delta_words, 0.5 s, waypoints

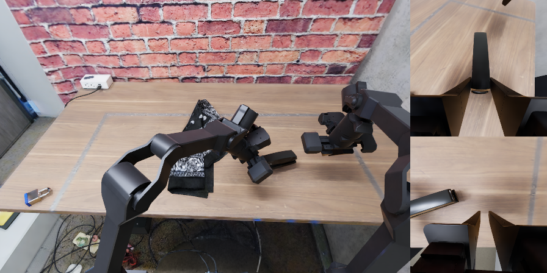R 376 521 420, 6 97 23, 100 -6 -3, 15. L 171 558 420, 63 75 18, 31 -3 -95, 28. Camera 633, -1 72 69, 100 1 0

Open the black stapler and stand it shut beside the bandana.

R right 0 tipaway 0 open 1 L right 2 down 5 near 2 tipnear 1 tipleft 1 close 28
